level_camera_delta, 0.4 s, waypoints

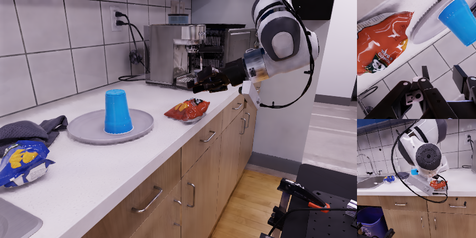R 47 191 762, -88 38 27, -45 -55 -70, 39. Camera 317, 0 36 93, 100 0 0

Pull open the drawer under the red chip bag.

R599573557448529507501
